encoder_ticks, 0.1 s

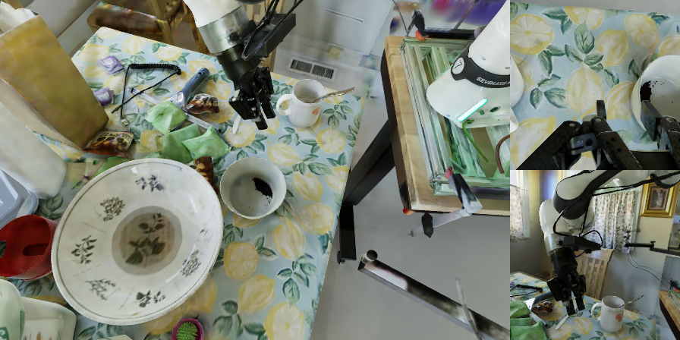R joints -30 34 41 -112 5 116 24, 493 165 136, -44 38 -81, 36 90 22, 40. Camera 498 535 621, 2 -45 -89, -100 -7 1
1706,2436,2513,779,2107,3366,2322,40

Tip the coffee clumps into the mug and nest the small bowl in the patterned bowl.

1727,2381,2529,684,2087,3552,2313,40
